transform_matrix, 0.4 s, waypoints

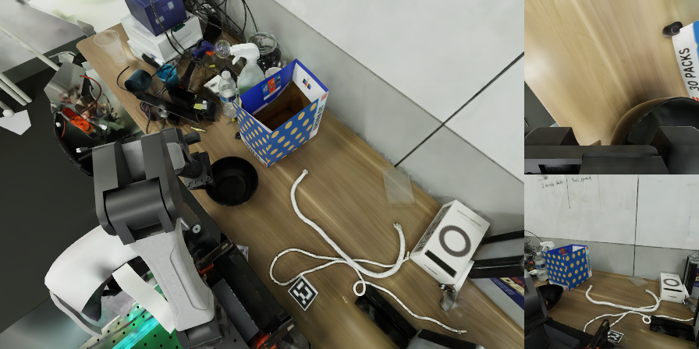R 186 336 42, 33 11 -94, 86 -45 25, 37. Camera 136 2 784, 26 32 -91, 77 -63 0
matrix: 0.393 0.858 0.331 0.186 0.887 -0.448 0.108 0.336 0.241 0.252 -0.937 0.042; gripper: 0.037

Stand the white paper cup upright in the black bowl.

matrix: 0.392 0.860 0.326 0.176 0.890 -0.445 0.102 0.332 0.233 0.250 -0.940 0.083
